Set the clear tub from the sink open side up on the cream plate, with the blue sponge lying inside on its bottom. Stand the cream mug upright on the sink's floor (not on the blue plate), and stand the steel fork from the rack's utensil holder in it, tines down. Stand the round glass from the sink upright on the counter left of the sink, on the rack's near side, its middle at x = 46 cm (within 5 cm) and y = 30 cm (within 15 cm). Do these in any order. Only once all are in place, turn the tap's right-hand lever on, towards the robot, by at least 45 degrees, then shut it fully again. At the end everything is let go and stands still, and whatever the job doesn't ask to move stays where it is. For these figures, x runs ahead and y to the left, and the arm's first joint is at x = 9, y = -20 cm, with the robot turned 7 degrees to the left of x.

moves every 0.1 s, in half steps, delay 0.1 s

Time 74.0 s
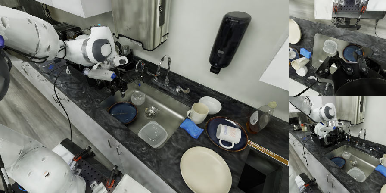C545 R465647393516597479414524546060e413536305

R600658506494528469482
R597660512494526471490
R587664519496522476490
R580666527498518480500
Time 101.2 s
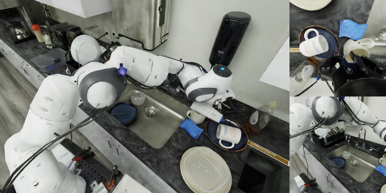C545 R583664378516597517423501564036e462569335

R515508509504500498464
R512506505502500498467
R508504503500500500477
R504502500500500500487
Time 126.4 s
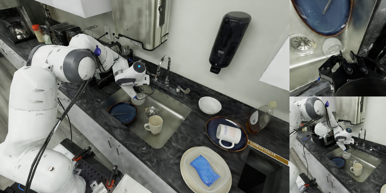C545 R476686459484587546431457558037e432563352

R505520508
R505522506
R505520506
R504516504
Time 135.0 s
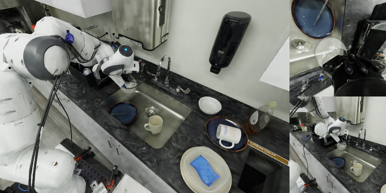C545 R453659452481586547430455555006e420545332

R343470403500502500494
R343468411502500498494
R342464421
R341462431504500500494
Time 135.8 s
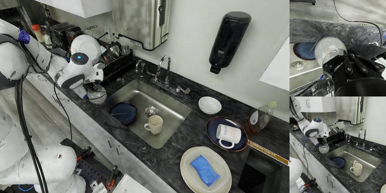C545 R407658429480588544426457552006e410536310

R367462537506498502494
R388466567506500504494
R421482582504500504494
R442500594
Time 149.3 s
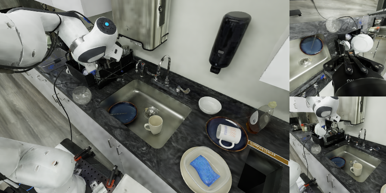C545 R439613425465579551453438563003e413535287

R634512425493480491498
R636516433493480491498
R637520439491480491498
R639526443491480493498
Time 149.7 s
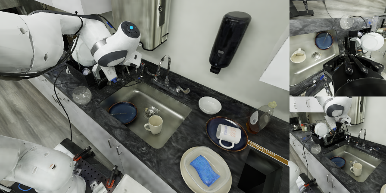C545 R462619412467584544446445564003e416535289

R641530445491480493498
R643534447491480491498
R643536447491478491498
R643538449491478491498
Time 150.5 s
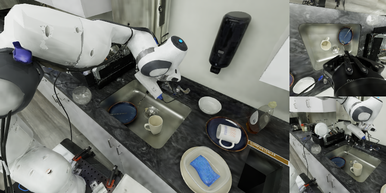C545 R507637392472592527434461564003e429539310

R609548467494482496498
R578546478498484498498
R553540488502488500498
R530524502508490503498
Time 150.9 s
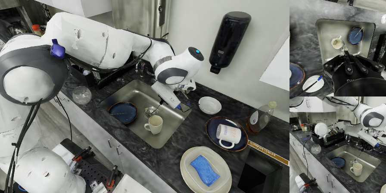C545 R522649383474595519430468564003e437544320

R515508511510492503498
R507488519512494501498
R502476522514494501498
R498468526514494501498
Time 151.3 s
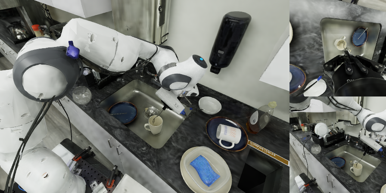C545 R524654382473595517429468563003e440546324

R498466524514496501498
R496468524514496501498
R494470522514496501498
R493472517510496501498
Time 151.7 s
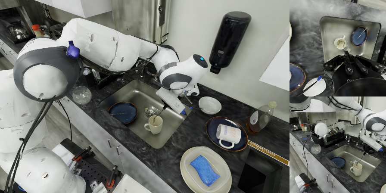C545 R525652384473594520429467562003e440546324

R491478509508496503498
R490484505
R492490503
R494498500
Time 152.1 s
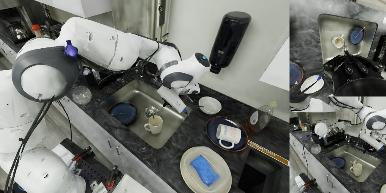C545 R524649385472593523428464560003e440546323

R494502500
R496504500
R496504500
R498504498
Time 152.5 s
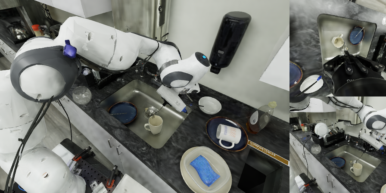C545 R524649385472593523428464559003e439546323

R498504496
R498504496
R498504498
hold
hold
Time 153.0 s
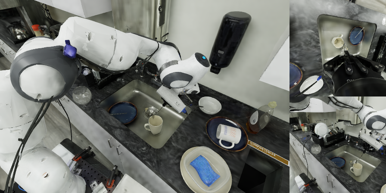C545 R524650385472593523428464559003e439546323

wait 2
R504508500
R504520500
R506548502
R510574505
R513602507
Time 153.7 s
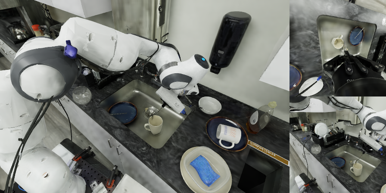C545 R523653384471593523429463560003e440547325

R517620509
R519622510
R521618510
R521598508
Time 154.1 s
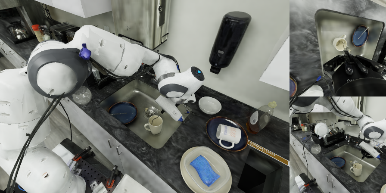C545 R523668385471593522429463560003e443551330

R522582506
R520560504
R520544506
R520534506
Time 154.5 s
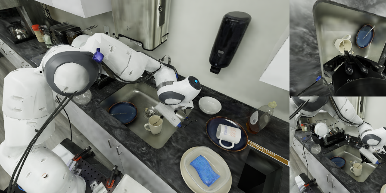C545 R523678385471593522429464560003e446555334

R517530507
R517524507
R518520505
R518516505502500496534
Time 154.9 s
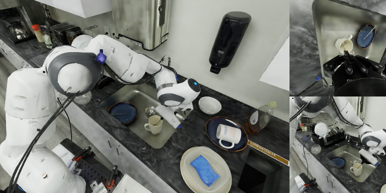C545 R523680385471593522429464560003e446556335

R518512505502500496534
R516512505502500496531
R516512505502500498522
R512512505502500498512
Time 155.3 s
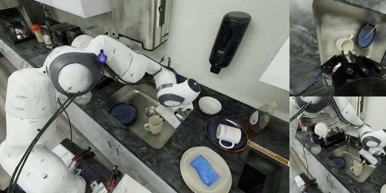C545 R524681385472593522428464560033e447556335

R510510503
R510506503
R506502504
R504498504
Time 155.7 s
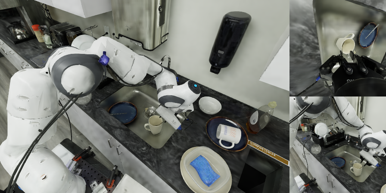C545 R525682385473593523428464560036e448556335

hold
hold
hold
hold
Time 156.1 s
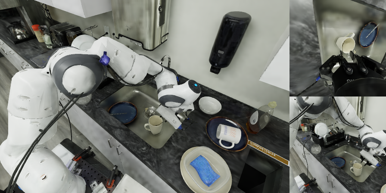C545 R526682386473593523428464560036e448557335

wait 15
R500488496
R502476496
R510448495500498500500
R518418497502496498500
R543406517511484487500
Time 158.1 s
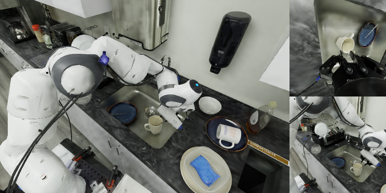C545 R527678385472593524428464559036e448556334

R563406535518474479500
R582420557526462470500
R595434570533452465500
R606446583537448461500
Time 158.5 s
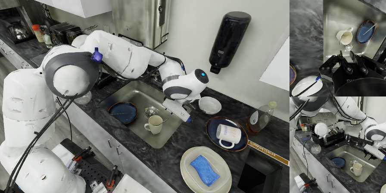C545 R536665392479593531417467544036e448555332

R617454590541448459500
R625462594542448457500
R629466597542448455500
R623470590538452457500
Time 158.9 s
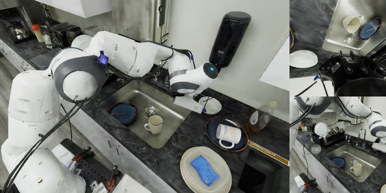C545 R547656402485589544405475519036e452557332

R616472586535456459500
R600478574529462464500
R585482565524468470500
R566488551520476478500
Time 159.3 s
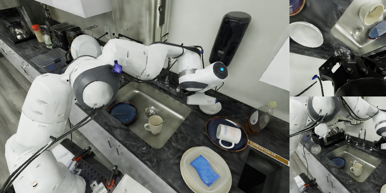C545 R562651414491582556400493494036e460565333

R549492540515482485500
R534496527511488491500
R523498518506490495500
R517500513506494496500
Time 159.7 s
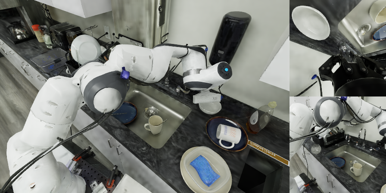C545 R567650417492580559401499489036e464569333

R513500511504494496500
R511502509504496496500
R509502507504496498500
R508502505
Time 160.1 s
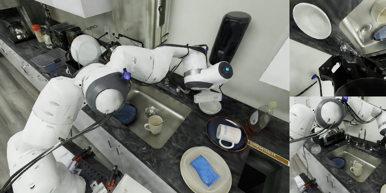C545 R568650418492580560401500487036e465571334

R506502502
R504500502
hold
hold
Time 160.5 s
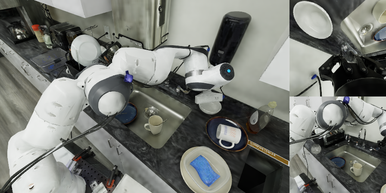C545 R569650418492579561401500486036e466572333

hold
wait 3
R498510504
R499518512
R502538526
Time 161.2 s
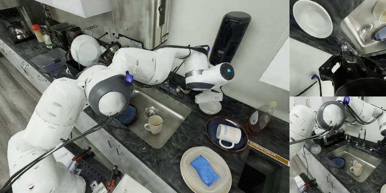C545 R568650419491579561401500486036e466572334

R505556541
R508564547
R510564549
R512558547498504494500
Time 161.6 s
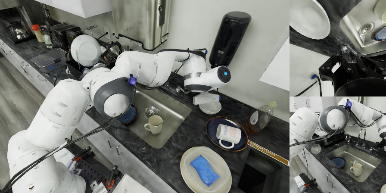C545 R567658424489579561401498484036e468577336

R512550545498504494500
R502534530498510494488
R489520513498516494488
R472508500498526494489
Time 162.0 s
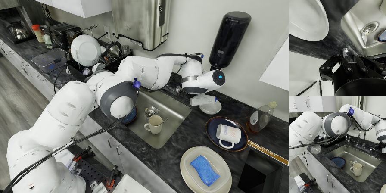C545 R567664429490579561401499486024e468580338

R451502488498534496500
R433496481496542498500
R418492477496546502500
R409490479496546502500
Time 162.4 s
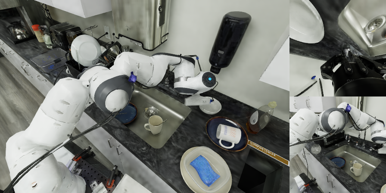C545 R564666430502578563400501502023e462574340

R405492480496546502500
R409492483496546502500
R415494483496544502500
R431494482496536502500
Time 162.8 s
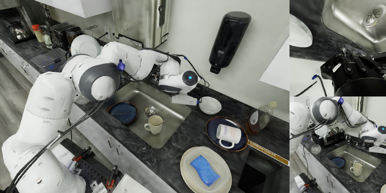C545 R554666432514578561402500522023e454566341

R445492482496528500500
R464492477496518500500
R476492474496512500500
R484492473496510500500
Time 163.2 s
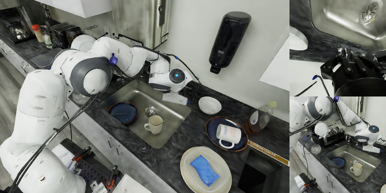C545 R549666433518578559405500530023e449563342

R488492475496508500500
R488492477496508498500
R490492477496506498500
R489494481496506498500
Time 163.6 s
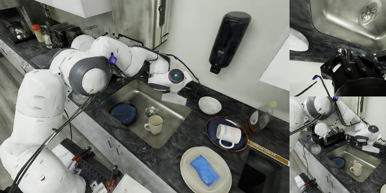C545 R548665431520579559405500532023e448561341

R491496485
R493498491
R498500496
hold
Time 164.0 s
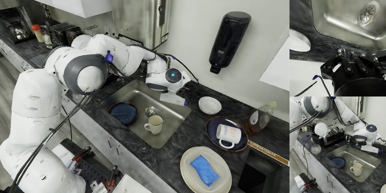C545 R547664429521579558406501534023e446560340

R502504500
R504504502
R504502502
R504502502
